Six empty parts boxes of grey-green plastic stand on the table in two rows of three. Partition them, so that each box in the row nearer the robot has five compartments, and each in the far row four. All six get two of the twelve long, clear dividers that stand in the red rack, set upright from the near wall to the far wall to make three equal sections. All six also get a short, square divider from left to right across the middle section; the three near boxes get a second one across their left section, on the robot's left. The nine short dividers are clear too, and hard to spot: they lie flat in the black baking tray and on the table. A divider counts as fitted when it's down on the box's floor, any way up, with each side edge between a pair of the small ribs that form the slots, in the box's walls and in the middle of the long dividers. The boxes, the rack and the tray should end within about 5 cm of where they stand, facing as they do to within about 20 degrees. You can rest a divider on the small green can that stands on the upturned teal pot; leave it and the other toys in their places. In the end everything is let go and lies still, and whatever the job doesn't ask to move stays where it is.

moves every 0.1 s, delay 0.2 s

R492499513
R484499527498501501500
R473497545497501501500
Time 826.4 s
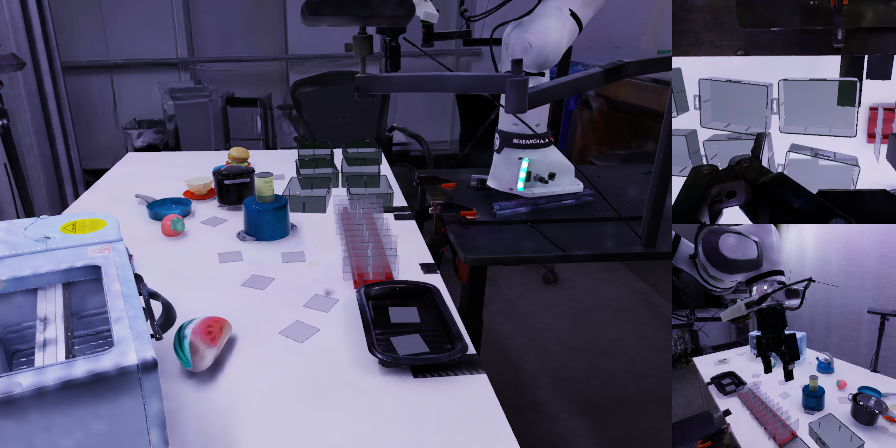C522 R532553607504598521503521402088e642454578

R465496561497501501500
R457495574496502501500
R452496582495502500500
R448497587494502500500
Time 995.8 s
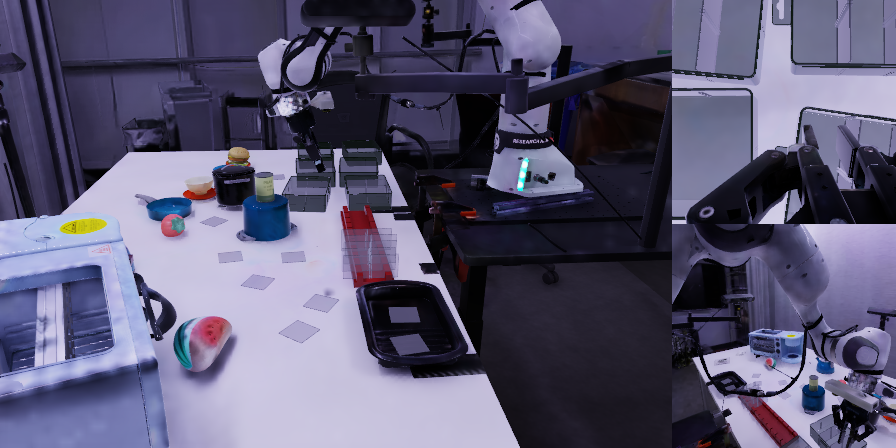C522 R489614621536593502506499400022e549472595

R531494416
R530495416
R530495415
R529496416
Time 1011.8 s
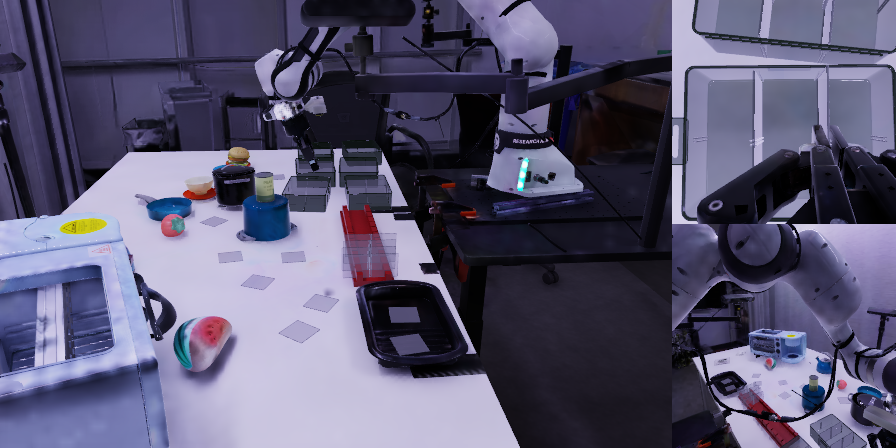C522 R483622652537593503508501400007e541487606

R497504500
R497504500
R497503500
R497503500
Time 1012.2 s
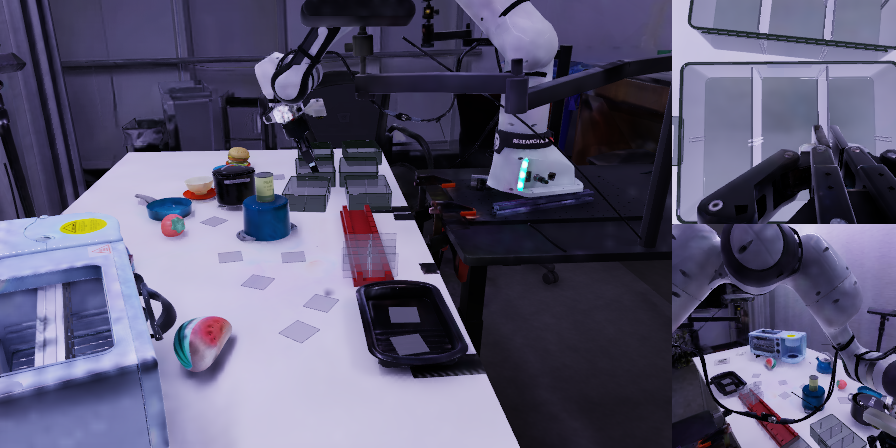C522 R483624652537593504508501400007e540488606

R497503500
R497503500
R497503499
R498503499
R498502499
R498502499
R499502499499500501515
R499502499499500501515
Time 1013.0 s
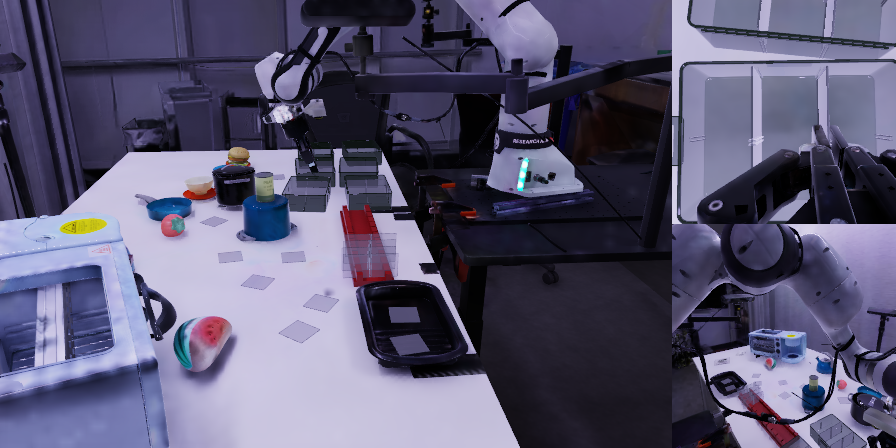C522 R482624652537593504507501400007e540488606

R499502499499500501515
R500499499500500500506
R500495500
R499493500
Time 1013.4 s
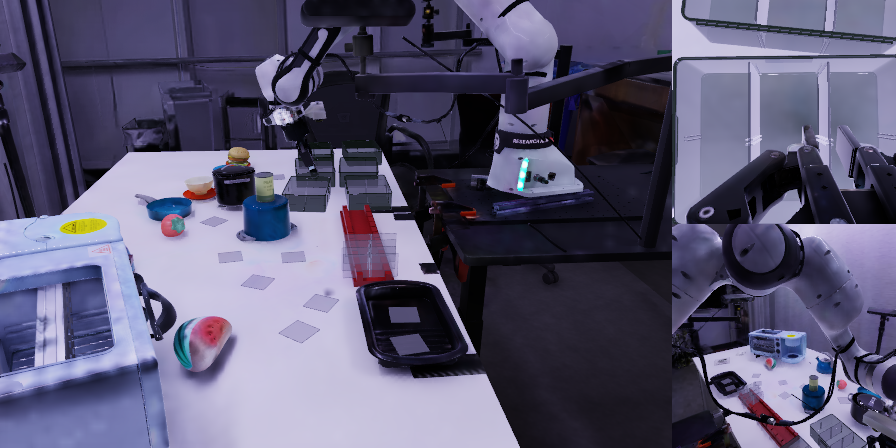C522 R482626652536593503507501400022e540489607

R500493500
R502494499
R503495498
R504495498
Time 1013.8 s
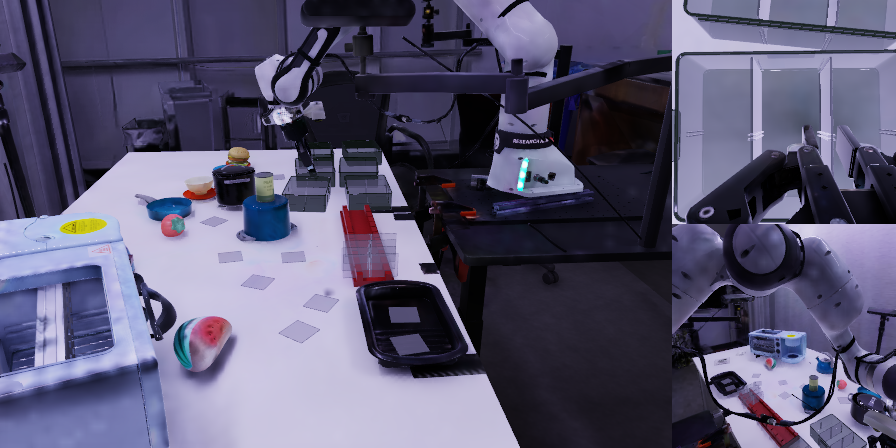C522 R481626653535593504507501400022e540489607

R504496498
R504489498
R504483498
R503474498
R504468498
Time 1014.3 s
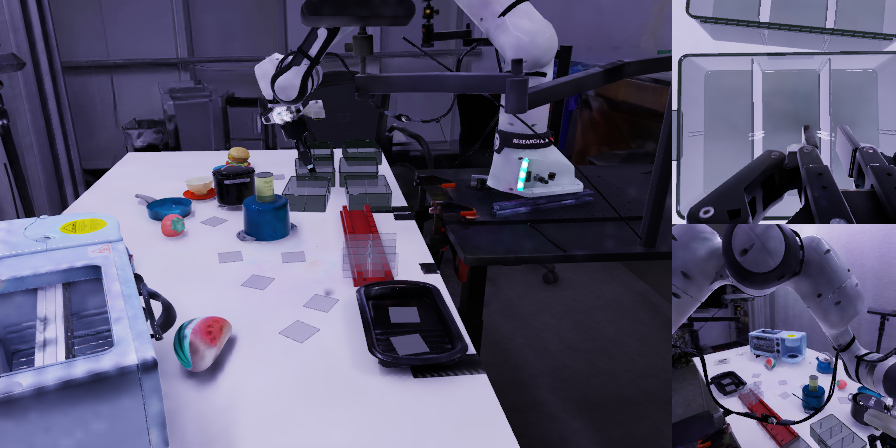C522 R481624653536593503507501400022e541488607

R508468485
R512470472
R518480451
R523488435
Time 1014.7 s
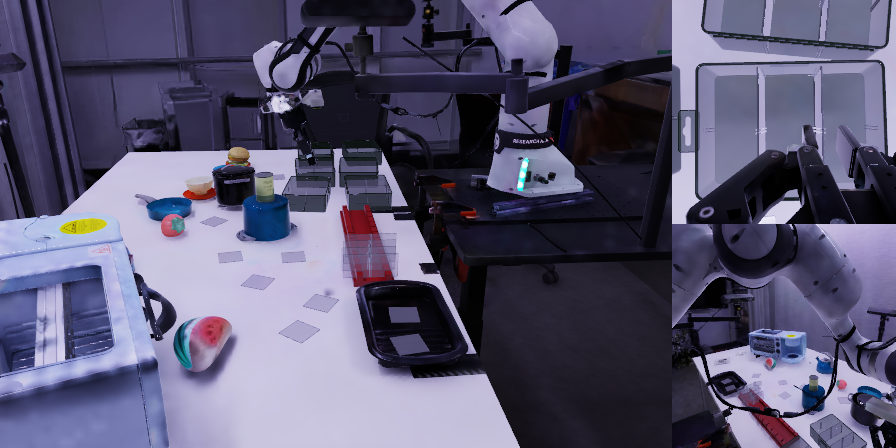C522 R481616652536593503506501400022e543484605

R527495421
R529498414
R530500411501500501500
R530499411
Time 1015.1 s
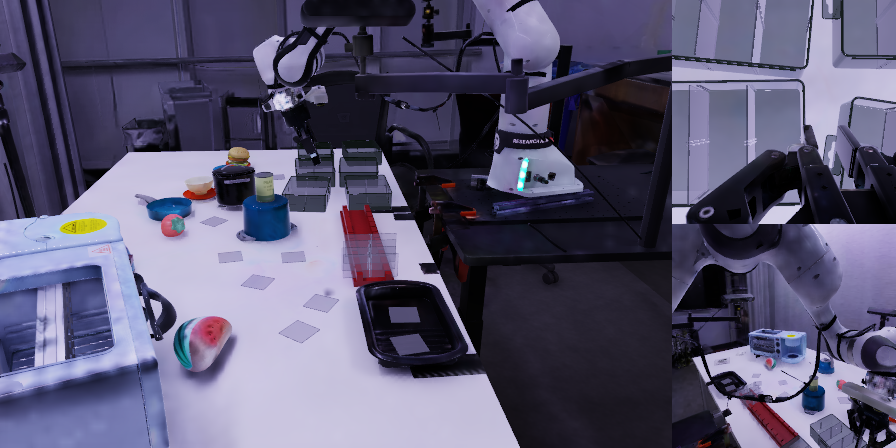C522 R485612633538593502507500400022e547476598

R530499411
R529498412500501503500
R528498413500501503500
R528498414500501503500
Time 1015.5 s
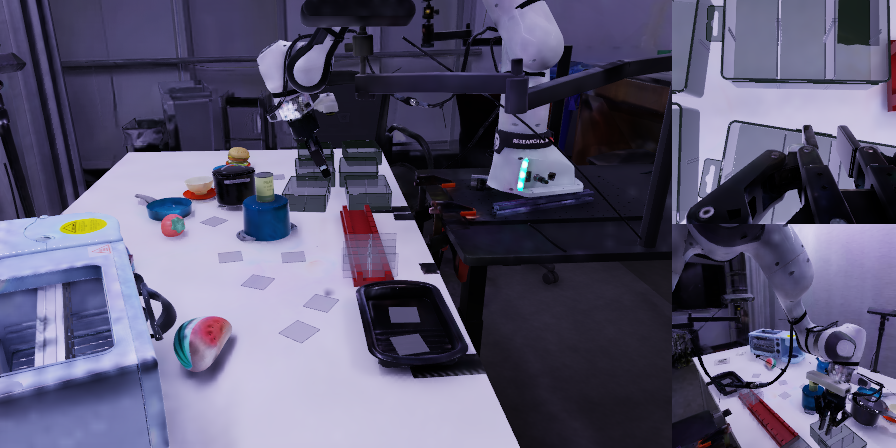C522 R493612605539592503507500400022e551469589

R527498414500501503500
R526499414500501503500
R525499414500501503500
R525500414500501503500
